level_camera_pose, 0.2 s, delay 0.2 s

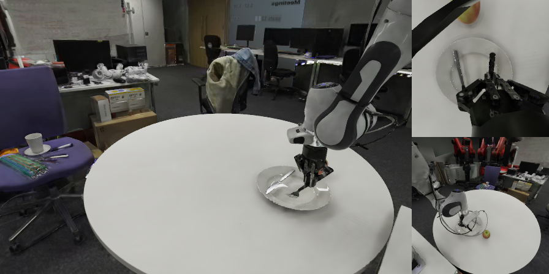R 354 505 687, 7 100 4, 58 -1 -81, 13. Camera 566, 0 43 90, 100 0 0
R589626422507600504558499419013

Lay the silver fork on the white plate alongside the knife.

R590632425506600505561500421000
